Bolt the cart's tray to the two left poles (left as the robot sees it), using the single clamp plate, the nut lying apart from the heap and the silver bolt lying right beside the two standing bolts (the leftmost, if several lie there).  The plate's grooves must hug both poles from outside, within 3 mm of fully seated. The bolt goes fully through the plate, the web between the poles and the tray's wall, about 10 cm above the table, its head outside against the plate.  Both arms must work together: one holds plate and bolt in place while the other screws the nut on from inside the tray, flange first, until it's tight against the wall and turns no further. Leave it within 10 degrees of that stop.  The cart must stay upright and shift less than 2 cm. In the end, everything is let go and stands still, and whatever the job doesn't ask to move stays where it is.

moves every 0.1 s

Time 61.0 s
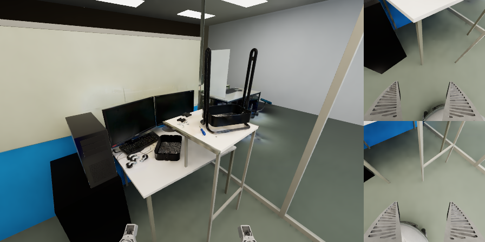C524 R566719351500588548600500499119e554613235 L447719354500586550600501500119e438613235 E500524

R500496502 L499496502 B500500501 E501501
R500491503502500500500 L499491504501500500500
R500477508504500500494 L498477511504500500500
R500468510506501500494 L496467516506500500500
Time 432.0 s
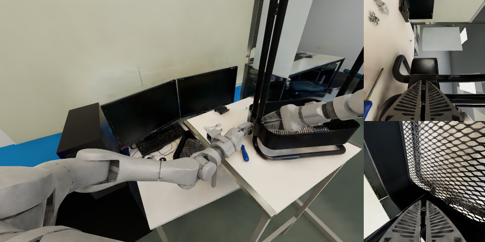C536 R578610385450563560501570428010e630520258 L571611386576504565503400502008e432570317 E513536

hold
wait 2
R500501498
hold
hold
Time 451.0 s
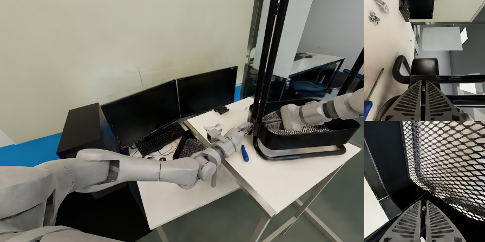C536 R578610384451564560502569428011e631520257 L571611386576504565503400502008e432570317 E513536

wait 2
R499500500 L501499500
R498500500 L502499500
R497501500 L502500500
R497501500 L502500500
R498500500 L502499500
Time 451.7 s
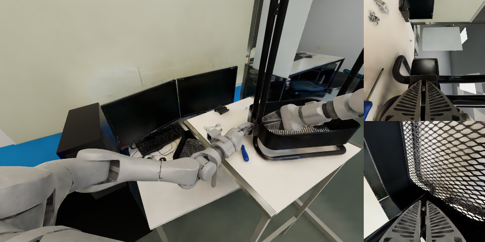C536 R578610385451563560501569428011e631520257 L571611386576504565503400502008e432570317 E513536

R498500500500500501495
R498500499500500501495
R498499500
R498499500
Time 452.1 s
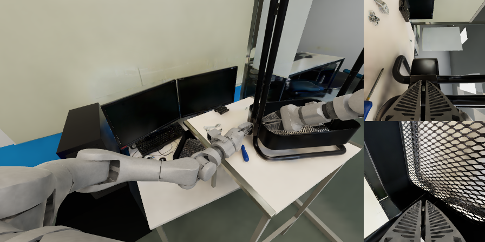C536 R578611385451563560501569428008e631520257 L571611386576504565503400502008e432570317 E513536

R498499500
R498498500499500500500
R498498500497500500500
R497497501494499500500
R497497501492499500500
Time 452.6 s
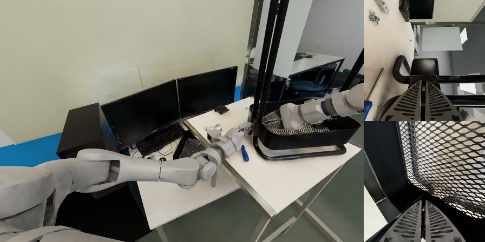C536 R578611384452567556501564423008e630519260 L571611386576504565503400502008e432570317 E513536

R497497502490499500500
R496496502489499500500
R497497502489499500500
R496497502489499500500
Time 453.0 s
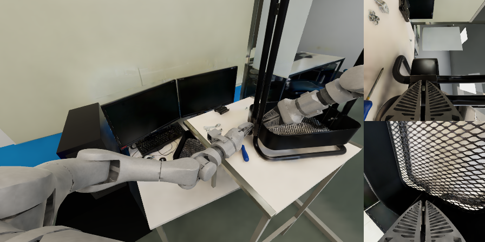C536 R579611384452576544501551414008e626518267 L572611386576504565503400502008e432570317 E513536

R496496503489499500500
R496496503489500500500
R496497503489500500500
R496497503489500501500
